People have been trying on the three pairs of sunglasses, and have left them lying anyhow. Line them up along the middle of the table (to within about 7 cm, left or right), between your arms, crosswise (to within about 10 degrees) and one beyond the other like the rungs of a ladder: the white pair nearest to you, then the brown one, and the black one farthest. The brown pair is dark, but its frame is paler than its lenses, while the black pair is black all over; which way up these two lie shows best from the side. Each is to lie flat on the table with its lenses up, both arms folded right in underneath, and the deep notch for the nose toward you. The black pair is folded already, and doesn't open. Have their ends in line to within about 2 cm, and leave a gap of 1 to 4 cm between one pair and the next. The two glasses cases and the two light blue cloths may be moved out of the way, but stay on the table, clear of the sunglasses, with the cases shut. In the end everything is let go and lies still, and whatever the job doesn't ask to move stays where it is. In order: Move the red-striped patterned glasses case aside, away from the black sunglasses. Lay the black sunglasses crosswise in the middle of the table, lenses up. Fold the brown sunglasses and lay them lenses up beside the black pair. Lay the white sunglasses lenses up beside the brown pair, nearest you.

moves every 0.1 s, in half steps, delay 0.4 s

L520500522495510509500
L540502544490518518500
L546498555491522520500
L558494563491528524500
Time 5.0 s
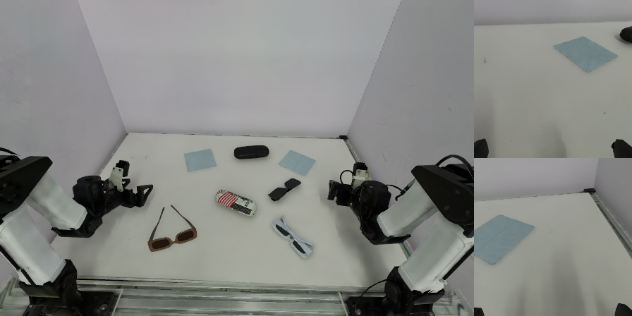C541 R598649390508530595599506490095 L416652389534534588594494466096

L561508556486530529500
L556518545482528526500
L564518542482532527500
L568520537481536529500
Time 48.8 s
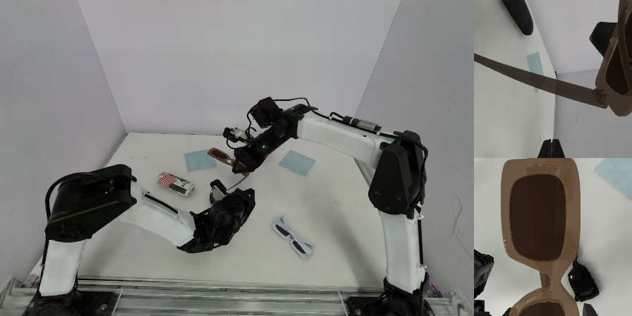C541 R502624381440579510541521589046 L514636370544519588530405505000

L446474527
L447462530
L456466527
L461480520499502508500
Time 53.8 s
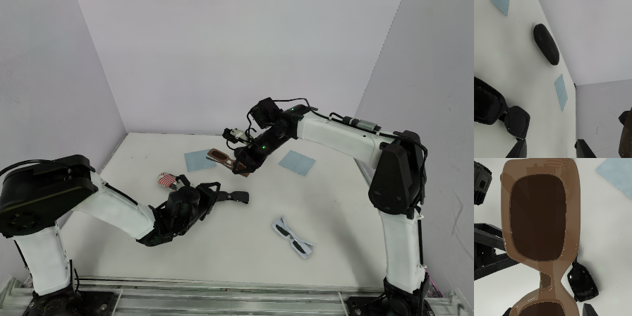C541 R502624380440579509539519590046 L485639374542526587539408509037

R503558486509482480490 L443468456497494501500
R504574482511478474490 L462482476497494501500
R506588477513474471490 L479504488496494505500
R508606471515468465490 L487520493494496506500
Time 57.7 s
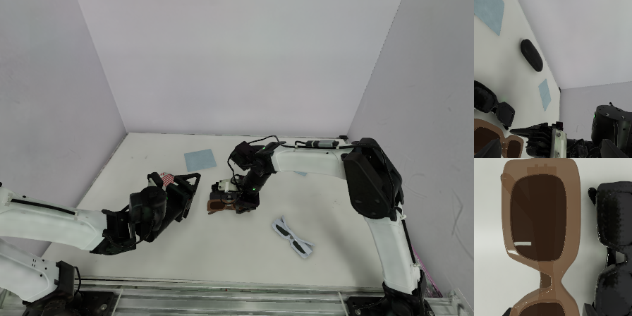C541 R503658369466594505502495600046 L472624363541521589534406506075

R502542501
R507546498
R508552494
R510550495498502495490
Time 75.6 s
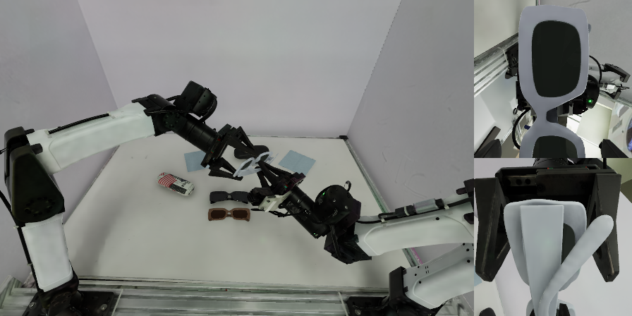C541 R514594353434474570544411509011 L509591348584540463544411505076

hold
hold
L500498500499500497462
L500500500499500497462
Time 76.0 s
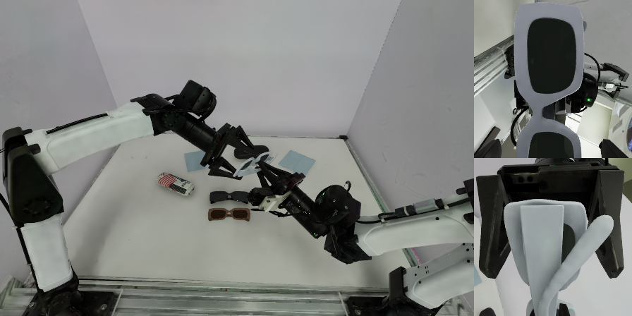C541 R514594353433474570544411509011 L509591347584539463544410505076

L500500500499500497476
L500500500498502499493
L500500500498502499493
L501500498498502499493
R498500499500498500540
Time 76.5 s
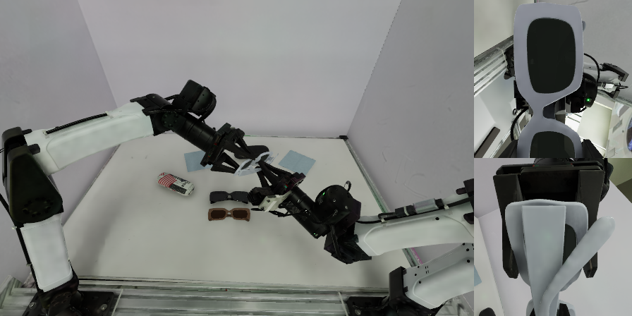C541 R514594353434474570544411509011 L509590348584539463544410505046

R498500499500498500540
R498500499500498500531
hold
hold
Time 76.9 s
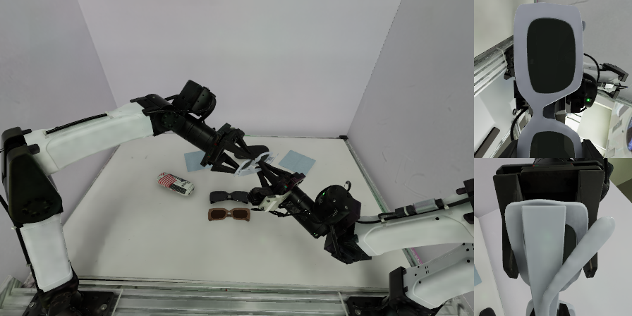C541 R514594353434474570544411509016 L509590348584539463544410505046

hold
hold
hold
R520508480
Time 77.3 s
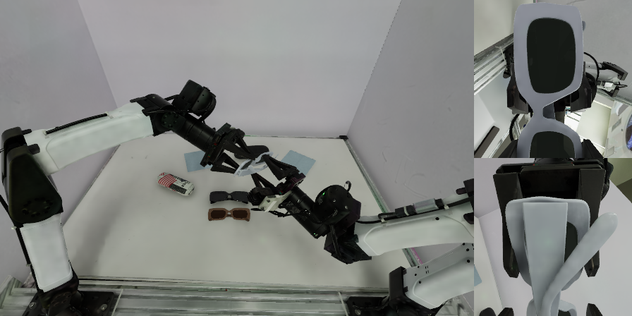C541 R514594353434474570544411509052 L509590347584538462543410505046

R541516457
R546518453
R556508444503502503525 L495520502511508504490
R562502444504506506525 L489538502523516506490
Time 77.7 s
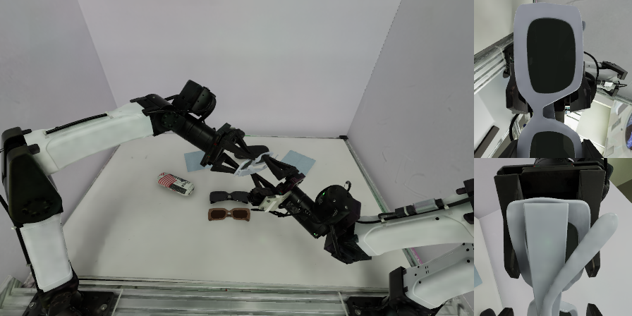C541 R514594353433474570544411510052 L509590347584538462543410505046

R559508453503508503516 L487544502525518507490
R545500474503508503500 L483570500532522511490
R527490495503510503500 L478586501537526515490
R518496504504508501500 L475592504545528518490
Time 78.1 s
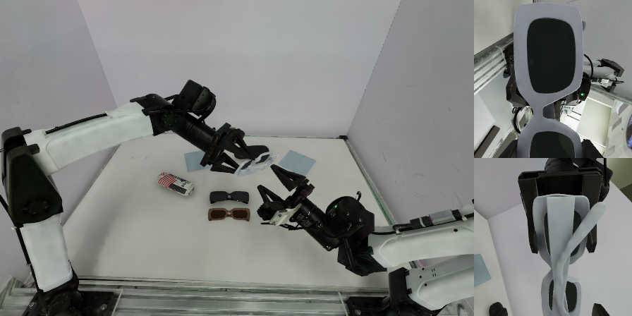C541 R519599345431476568543410512068 L509590347584539462543410502045

R514500503503508499500 L472596507548530519490
R512500502503506499500 L466600505550532520490
R512500502503506499500 L464600504552534521490
R511500500 L464600506553534519490
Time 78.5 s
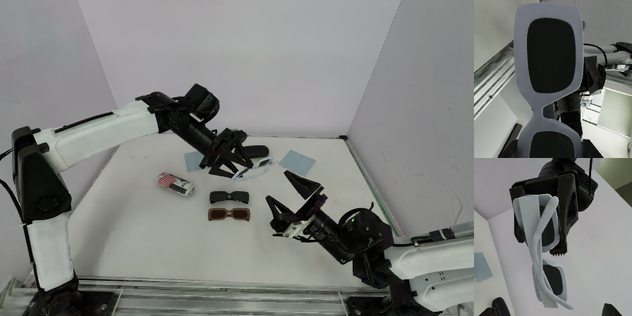C541 R524599340431475568545411512076 L507595346579545458543411485045

R509496499 L464600506555534519490
R505494498 L464604506552534521490
R501494498 L461610501551536524490
L462608499551536524490
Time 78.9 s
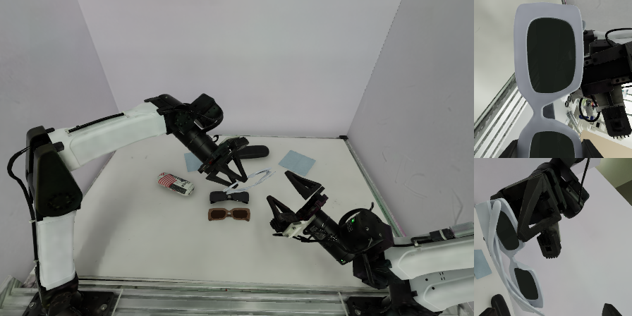C541 R525600341433475570544411510076 L503606347570559460543420457045

L462604499551536524490
L461602503553536523490
L463592508557538520490
R498502499 L464582511558538516490
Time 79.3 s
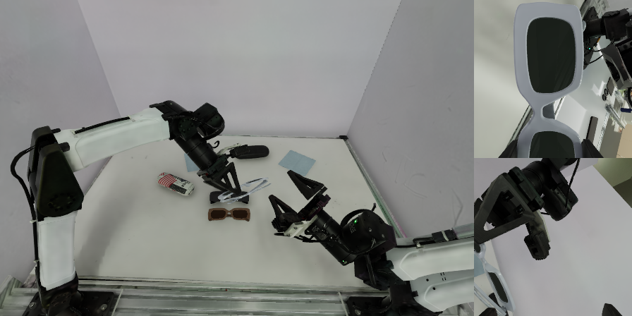C541 R526599341434474570544411509076 L500616348562570465539433437045

L466572513561538513490
L466564513562538511490
L469560516562538509490
R498504499 L471560517562536511490
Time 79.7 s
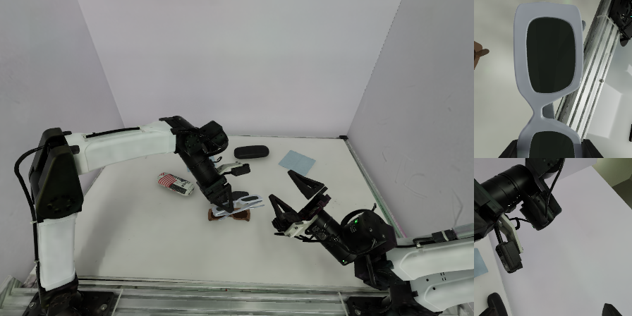C541 R526598341434474570545411509076 L495632347547583471532453418045

L474560520558534510490
L478546520548526509490
L484536522540522506490
L486526522534516506490
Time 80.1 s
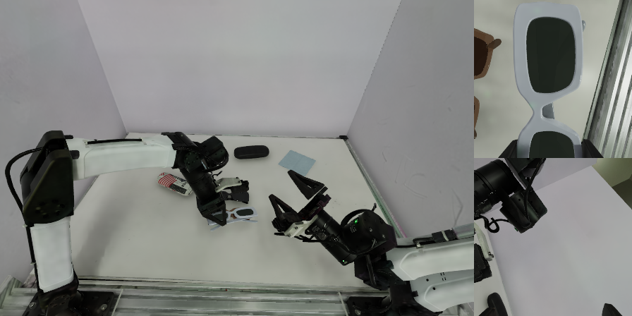C541 R526598341434474570545411509076 L491641346540590481520471406045

L486524516528514504490
L485522512524510504490
L486520510521510505490
L487516508521508505490
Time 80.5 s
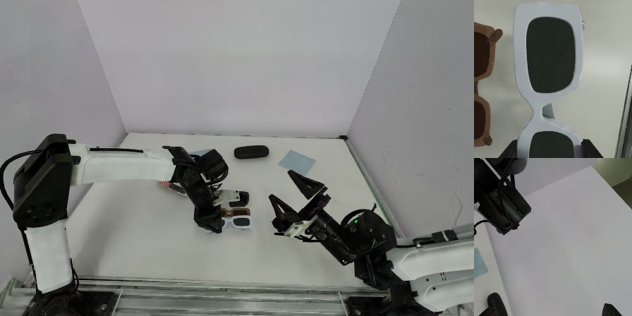C541 R526598341434474570545411509076 L489650347535593493508490401045

L487516508520508505490
L483520505519508507490
L485514507517506506490
L487508508515506505490
